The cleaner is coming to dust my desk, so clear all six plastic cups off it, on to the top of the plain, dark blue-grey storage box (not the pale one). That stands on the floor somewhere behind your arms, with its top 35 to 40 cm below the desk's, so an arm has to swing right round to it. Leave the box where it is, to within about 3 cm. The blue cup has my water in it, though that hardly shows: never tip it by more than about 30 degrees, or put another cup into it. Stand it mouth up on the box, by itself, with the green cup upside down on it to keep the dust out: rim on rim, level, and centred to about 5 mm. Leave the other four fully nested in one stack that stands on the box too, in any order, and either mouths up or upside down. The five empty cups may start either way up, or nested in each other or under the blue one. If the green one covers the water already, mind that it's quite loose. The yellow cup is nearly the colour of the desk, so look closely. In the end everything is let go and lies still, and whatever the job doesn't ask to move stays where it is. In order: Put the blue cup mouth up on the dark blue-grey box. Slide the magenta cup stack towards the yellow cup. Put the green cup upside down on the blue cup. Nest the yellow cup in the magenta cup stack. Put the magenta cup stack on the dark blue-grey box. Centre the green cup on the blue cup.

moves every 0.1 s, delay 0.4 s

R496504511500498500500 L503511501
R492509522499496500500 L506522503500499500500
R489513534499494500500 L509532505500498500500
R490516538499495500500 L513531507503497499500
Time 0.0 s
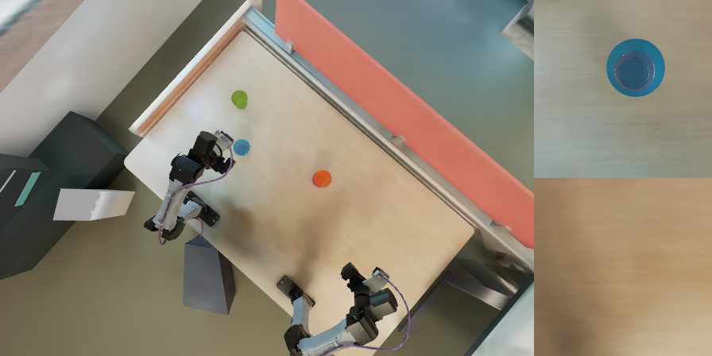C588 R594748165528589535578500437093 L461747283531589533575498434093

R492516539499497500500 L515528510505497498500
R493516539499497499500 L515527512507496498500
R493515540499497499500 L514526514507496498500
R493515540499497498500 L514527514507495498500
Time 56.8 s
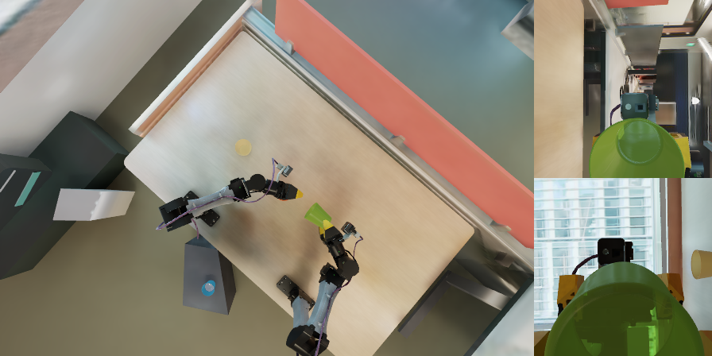C588 R556756216457501590503600500060 L533752244597510478509401493092

R449506479500483500500 L460520513515504519500
R450507477499482500500 L459521513515505519500
R451507475499482500500 L458521513515504520500
R452508473499482500500 L458520515515503520500
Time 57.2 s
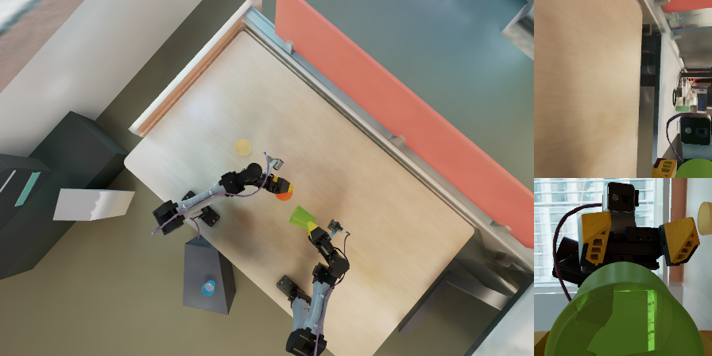C588 R541756214443501582503600501060 L523761252593532482529406481092

R452509470499482500500 L458521516516503520500
R454510469498482500500 L457521518516502521500
R455509467498482500500 L457521520517502521500
R457509466498482500500 L457522520516501521500
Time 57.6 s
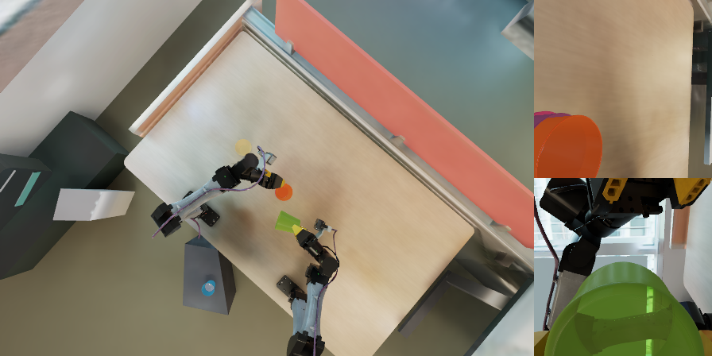C588 R527757211430500572503600502060 L514766258586550486544416469092

R459512463498482500500 L457523520516501522500
R460514462497481499500 L457523521516501522500
R462515460498481498500 L457522521516501522500
R463515460498481498500 L457522523515501522500
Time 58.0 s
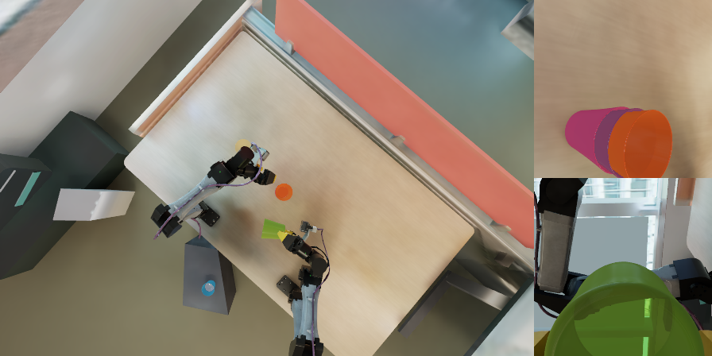C588 R514757204420500559503600503060 L504771265576565495557430457092

R465519458498481496500 L457522523515501523500
R466523458498480495500 L457522523515500523500
R468525457498480493500 L457524522514500524500
R469527456498480493500 L455526523514500524500
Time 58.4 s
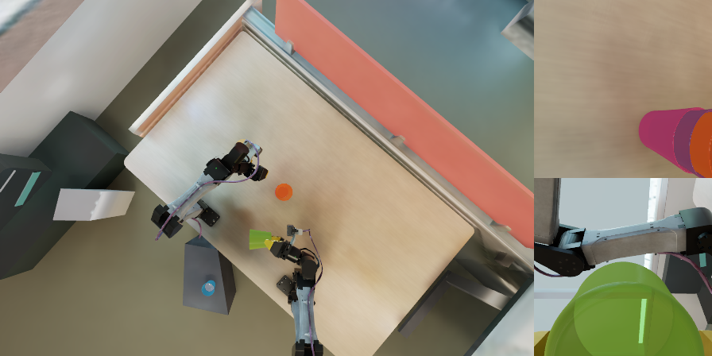C588 R502757196411500545503600505060 L494777272563577506568448448092

R471529455499479491500 L455528521512500524500
R472530454500479491500 L455530519511500524500
R474530454501479490500 L462527514509500521500
R476528454503479490500 L469523511507500517500
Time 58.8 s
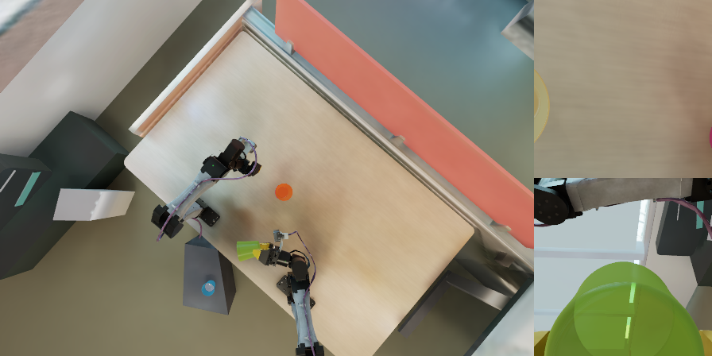C588 R491760187404503528506599509060 L485781281550584520575469442092

R479525454504479490500 L479516507505500512500
R480523455506479490500 L485512505503500508500
R482524455507479490500 L489510502502500506500
R484527456507480490500 L491510500501500505500
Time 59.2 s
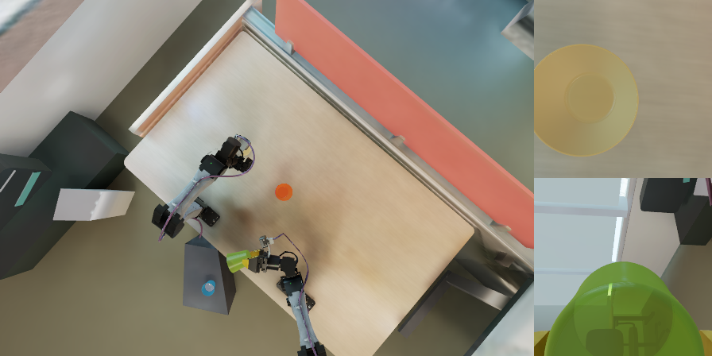C588 R482767176401511509512599512060 L475786286535589529579489440092

R487530457506481489500 L491510500500499505500
R488531457506481489500 L492510499500499505500
R490529456507481489500 L493509499500499504500
R492529455508481490500 L495506499
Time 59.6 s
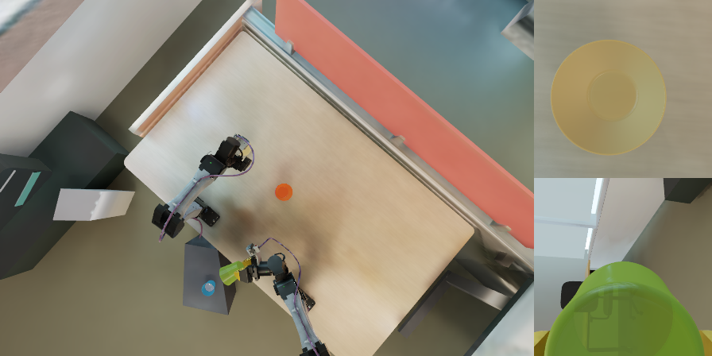C588 R474771164403520489517596524060 L473787288531590532579495439092

R495529455509481490500 L498502500
R497529456509481491500
R498529457509482491500
R499529457510482491500
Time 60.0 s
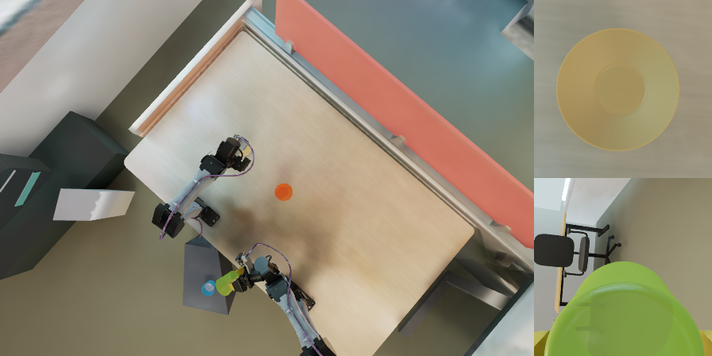C588 R469778152409530472519591536060 L471789288527591532580498440092

R500530458510482492500
R501533459511482492500
R502537462511483492500
R502539463512484492500
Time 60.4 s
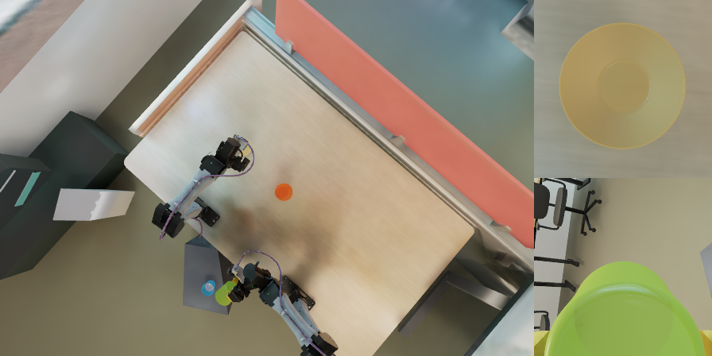C588 R465785140418540459516585550060 L470790288526591533580499440092

R501542466512485493500
R500544468513486494500
R499547472514487495500
R497549475514488495500
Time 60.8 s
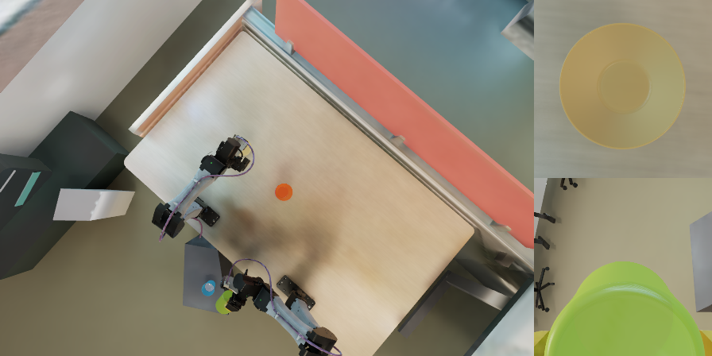C588 R463792129429549450510577563060 L470790288526591533580499440092

R496547478514489496500
R493548482514491497500
R491546485515492498500
R489545488514493499500
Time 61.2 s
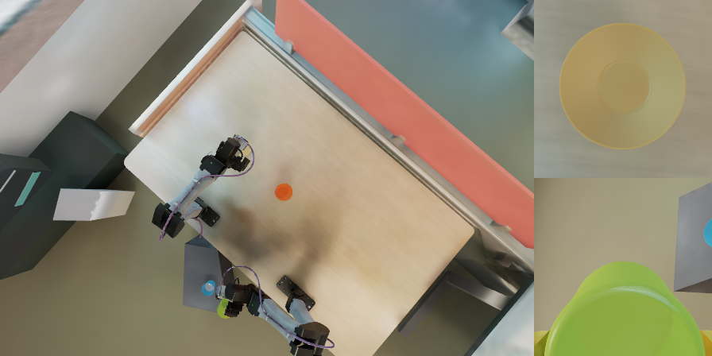C588 R460802119440560447503568574060 L470790288526591533580499440092

R486543491514494500500
R482541493514494501500
R478537494514495502500
R476536494513495503500
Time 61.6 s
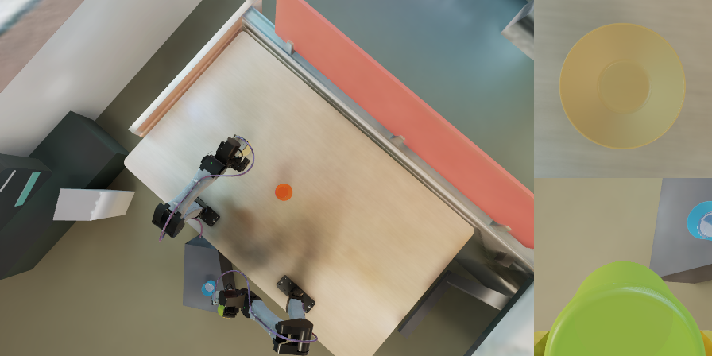C588 R456816113448569450497557582060 L470790288526591533580499440092

R477537494513495502500
R479538495513495501500
R480539494513495501500
R481539494513495500500
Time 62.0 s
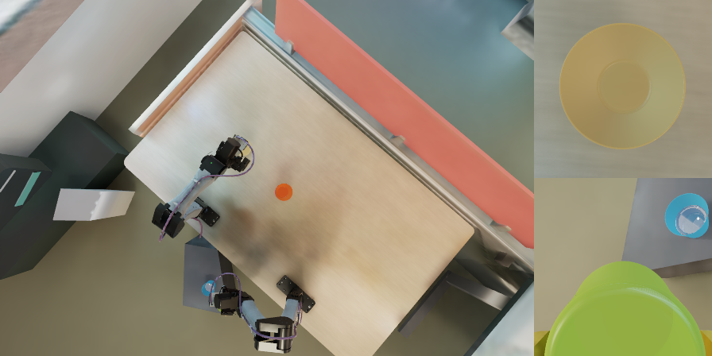C588 R451829110452576457494546588060 L470790288526591533580499440092

R482540494513495500500
R484541494513495499500
R485543494514496499500
R486543494514496498500
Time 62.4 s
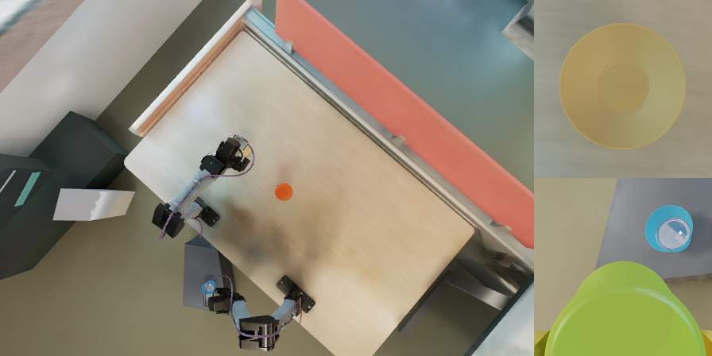C588 R442840108453580464489535593060 L470790288526591533580499440092

R487544494514496498500
R488544495514495498500
R489544496514496497500
R490545496514496497500
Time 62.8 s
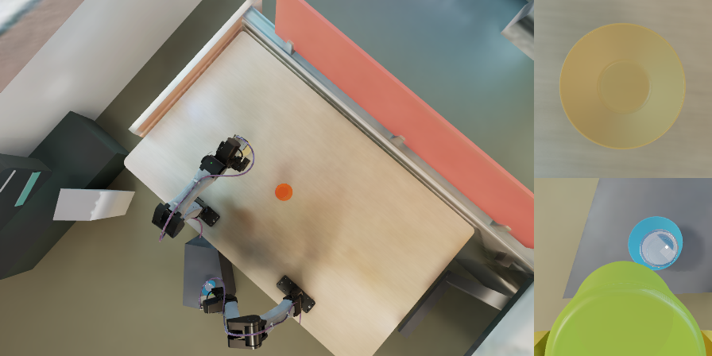C588 R434852105453584471485525596060 L470790288526591533580499440092

R492545496514496496500
R501536499511496495500
R506534500510497494500
R509533502509498493500
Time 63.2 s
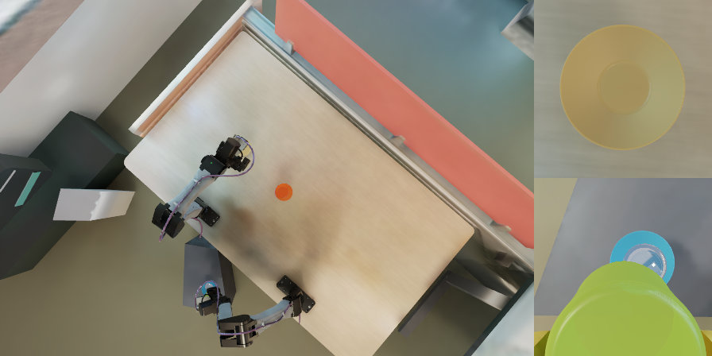C588 R426863102453586479481513597060 L470790288526591533580499440092

R508535501509498493500
R512534501508497492500
R516531502506498491500
R517529503505498491500
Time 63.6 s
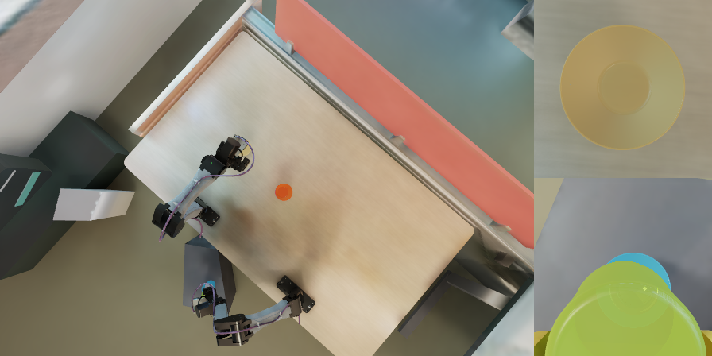C588 R419870100451586485478504598060 L471790288526591533580499440092

R517527503504499491500
R517526502504499491500
R518526502504499491500
R518526502504498491500
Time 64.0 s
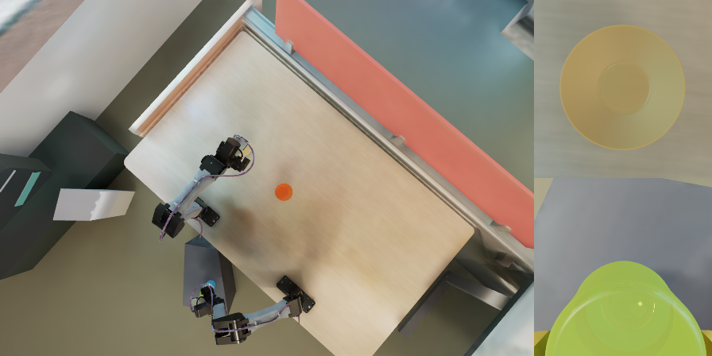C588 R416875100450586488477500597060 L471790288526591533580499440092

R519526502504498491500
R521524502504498491500
R522521503504499491500
R522519503504499491500
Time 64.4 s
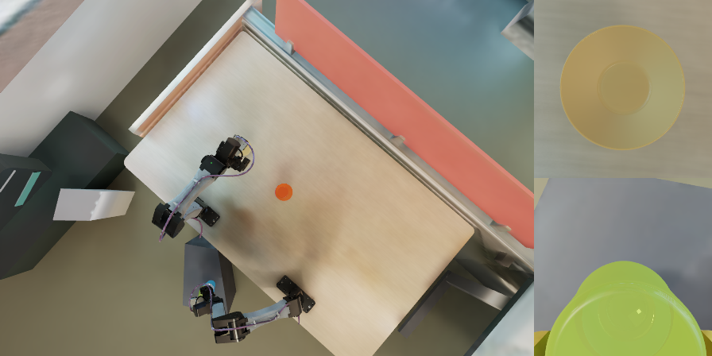C588 R414878099450586489477500597060 L471790288526591533580499440092

R521518503503499491500
R521518502503499491500
R522519502503499491500
R520517502503499492500
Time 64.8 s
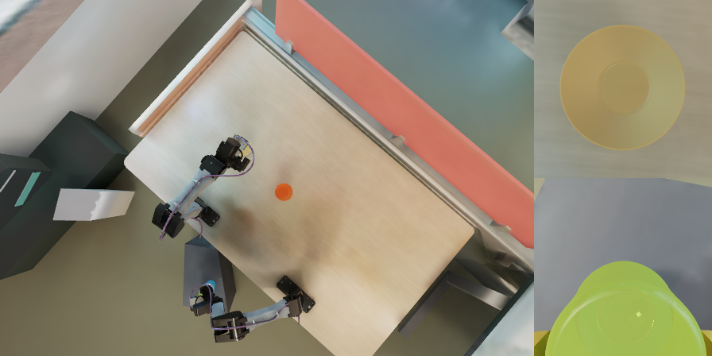C588 R414880099450586489477499597060 L471790288526591533580499440092

R516512502502499494500
R509506502501499497500
R503501502
R502500501
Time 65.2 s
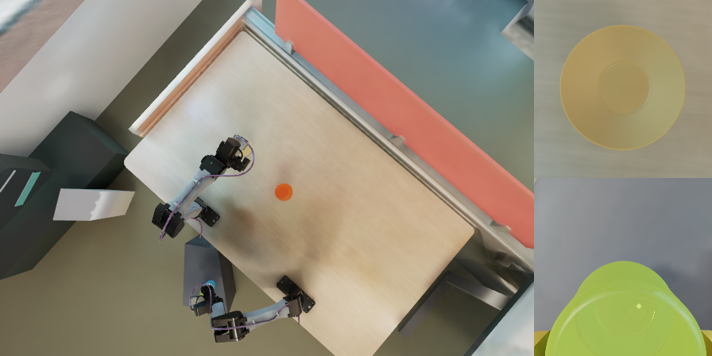C588 R416882100453588490477499597060 L471790288526591533580499440092

R502500501
R502500501
R502500501
hold
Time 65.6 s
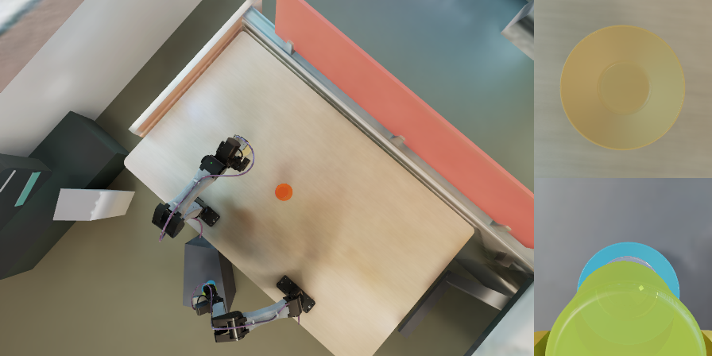C588 R419884100457590491476498597060 L471790288526591533580499440092

hold
R498498500
R497498500
R497498500
R493498499 L504508507
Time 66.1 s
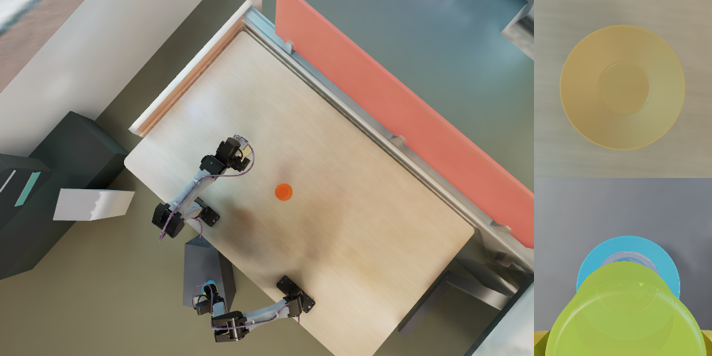C588 R420884100458590491476498597060 L471790288526591533580499440092

R489497499500500503500 L509515514
R489497498 L509514514
R487497498500500503500 L510515515
R484497498500500504500 L509512515503500498500
R484498498500500504500 L510514516502500498500
R487500499 L508515514
R490501500 L505511509
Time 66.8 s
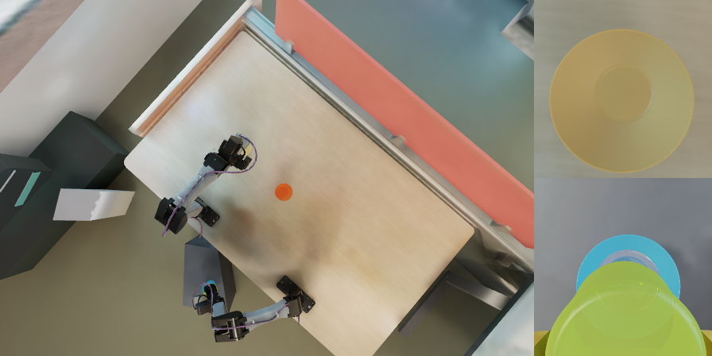C588 R420884100458590491475498597060 L472794290525592531580499440092

R491501500 L504508508
R491501499 L504508507
R490501499 L503511506
R491501499 L503513505
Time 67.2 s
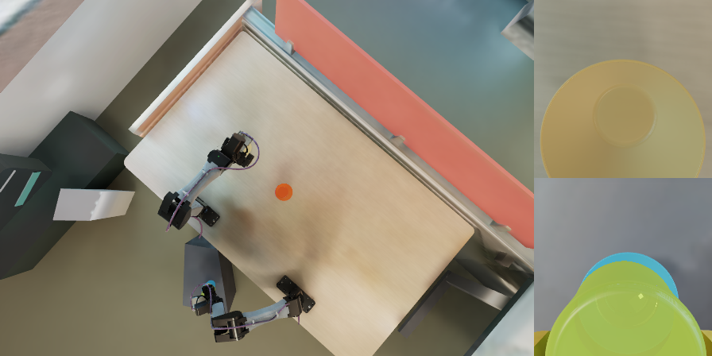C588 R417883099456589490475498597060 L474798293525591532580499440092

R492501500500501501500 L502513505
R493502500 L502514504
R495503500 L501512502
R495502500 L499510501
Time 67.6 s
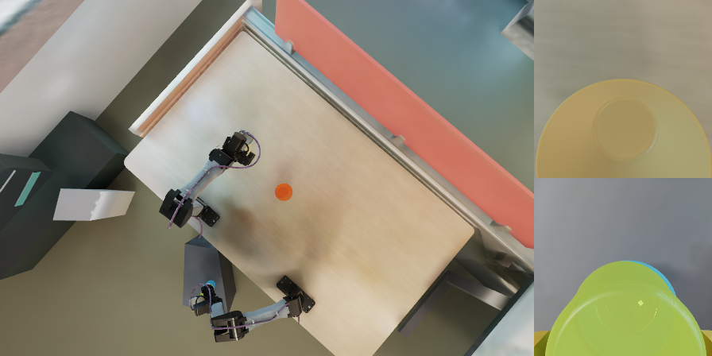C588 R415883099454588490475498597060 L476799295526591533580499440092

R496502501 L498509499
R496502501 L498509499
R496503501 L498509498
R497502501 L498509498
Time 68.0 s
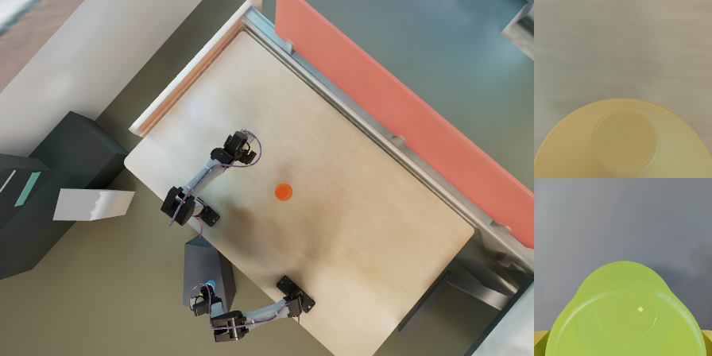C588 R414883099454588490475498597060 L477801297526590534580499440092

R499502501 L497509497
L497507497
L498505498
L500502499
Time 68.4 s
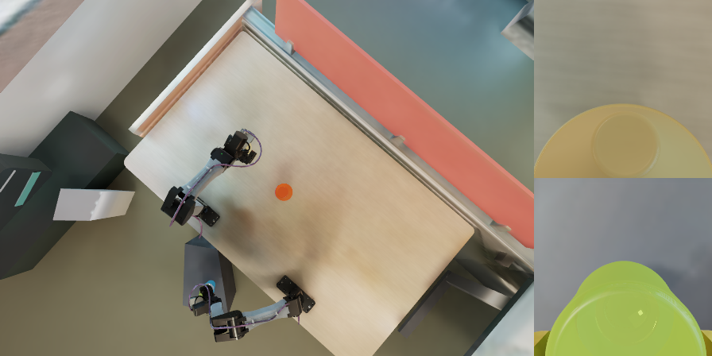C588 R413883099453588490475498597060 L477801297527590534580499440092

hold
hold
hold
L500500499500501500495
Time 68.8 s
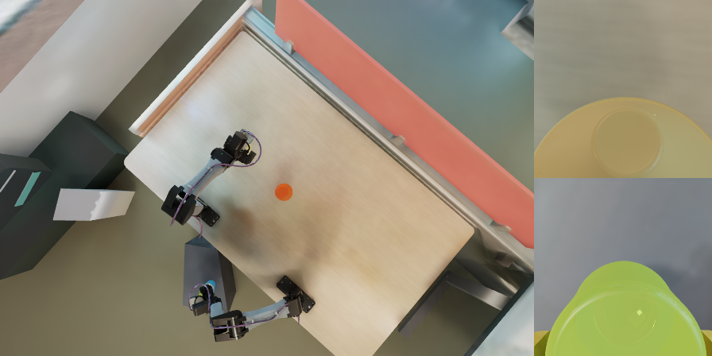C588 R414884099454588491475497597060 L476803297526591533581499441092

L500500499500501500495
L500500499500500500494
L501499500500500500494
L501499500500500500494
L501499500500500500494
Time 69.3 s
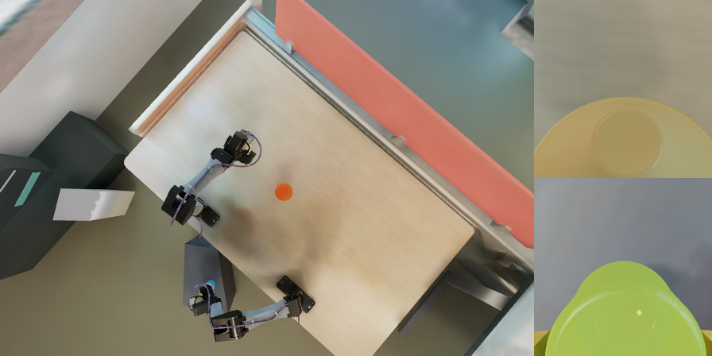C588 R413884099454588491475497597060 L476803297526591533580499440090

L501499500500500500494
L500499500500500500494
L500499500500500500494
L500499500500500500494
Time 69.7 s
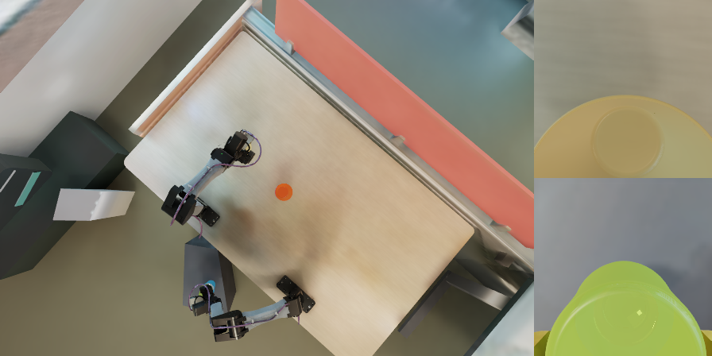C588 R413884099454588491475498597060 L476803297526591533580499440081

L500499500500500500494
L500499500500500500494
L500499500500500500494
L500499500500500500494
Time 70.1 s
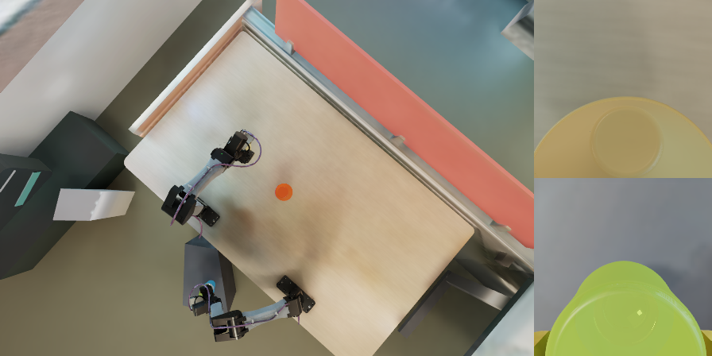C588 R413884099454588491476498597060 L476803297526591533580499440074

L500499500500500500494
L500499500500500500507
hold
R501501500 L500487500
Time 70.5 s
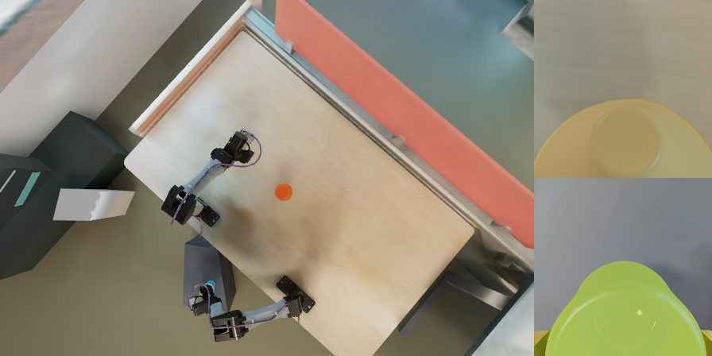C588 R413884099454588491476498597060 L476803297526591533580499440071

R502503501 L500474500
R503504501 L504463494500502500500
R504505501501500500500 L508456487501505499500
R503504501 L511457476500508500500
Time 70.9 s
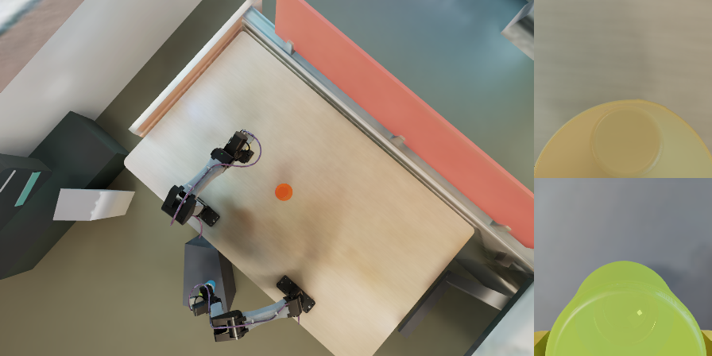C588 R413884099454588491476498597060 L476803297526591533580499440070

R501502500 L515459468500510500500
L517462465499512501500
L516464464499512501500
L515464465499511501500
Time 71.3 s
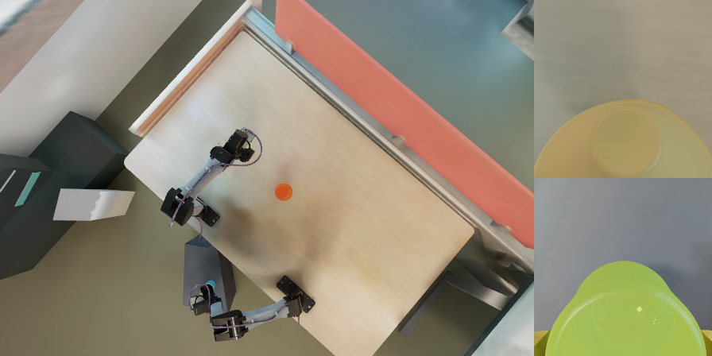C588 R414885099455589491476498597060 L478795296527591533579499439070

L515464464499511500500
L515465464500511500500
L515466464500512500500
L515467463500512500500
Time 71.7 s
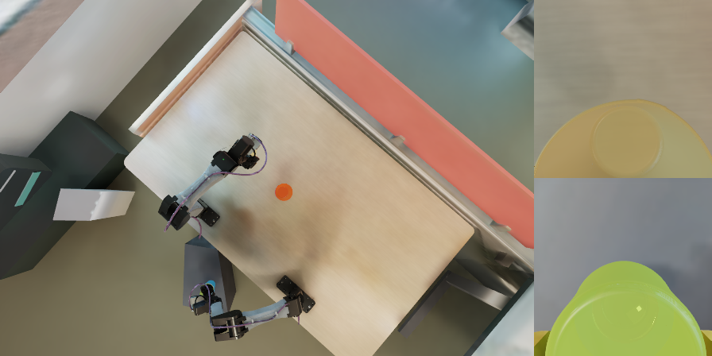C588 R414885099455589491476497597060 L485785288531591529571499430070

R502501500 L515468463500512500500
R502501500 L515471462500512500500
R503501500 L515474461499512501500
R503501500 L516479461499512501500
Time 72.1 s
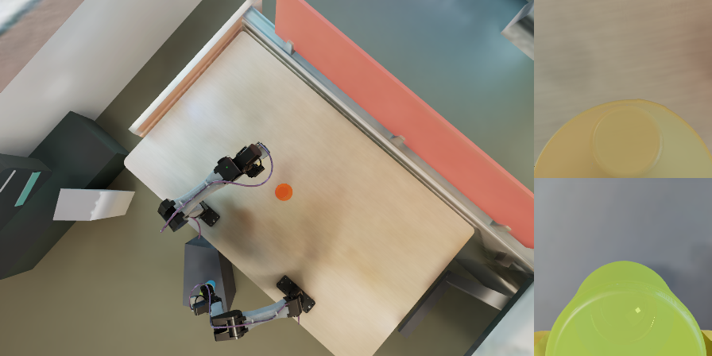C588 R414885099454588491476497597060 L492776278534591525561499421070

R503501500 L517482462499512501500
R503501500 L518490462499512502500
R503501500 L518494463499512503500
R503501500 L512497474499508503500
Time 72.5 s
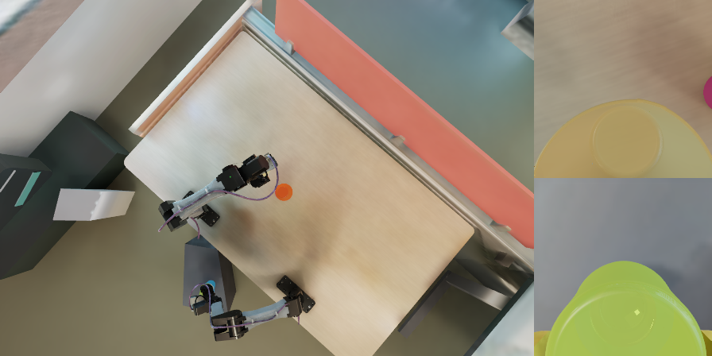C588 R414885099453588492476497597060 L499768266539590520548499412070

R503501500 L510496479499506502500
R502501500 L509496481499505502500
R502501500 L511495479499506501500
R502501500 L509496482500505501500
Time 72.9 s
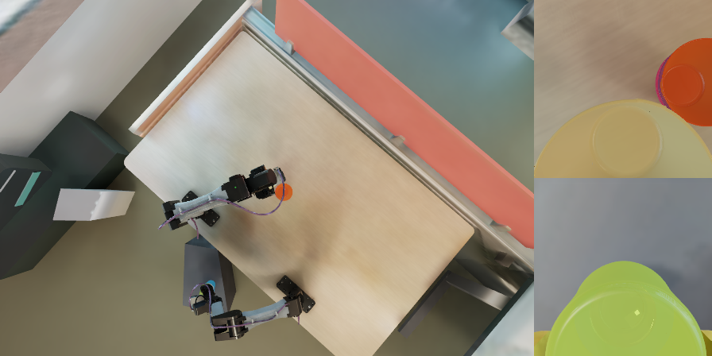C588 R414885099453588491476497597060 L506765255542590514534499406070

R502501500 L506497485500504501500
R502500500 L505497488499503501500
R502500500 L505496489500503501500
R502500500 L505496490500503501500
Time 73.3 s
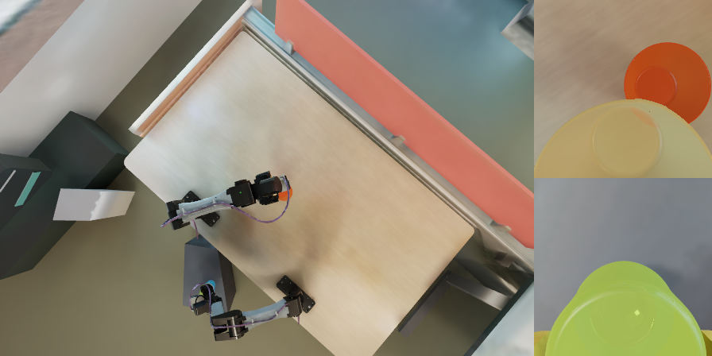C588 R414885099453588491476497597060 L510764249542590511527499404070

R502500500 L504497489499503501500
R502500500 L503497490499503502500
R502501500 L503498490499503502500
R502500500 L502498492
